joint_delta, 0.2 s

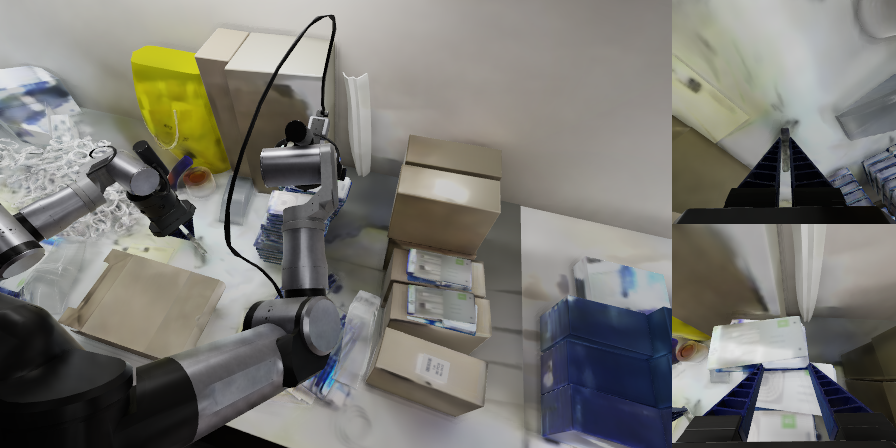R joints -51 -32 10 -79 -33 69 -76, 625 -220 262, 71 15 -69, 14 -99 -7, 64. L joints -52 16 -20 -50 34 78 9, 465 125 41, 10 -9 -99, 87 -48 13, 13. Camera 44 -438 918, 55 17 -82, 29 -96 0

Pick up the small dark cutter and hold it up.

R540485492432509524524485 L495510512486519529505487
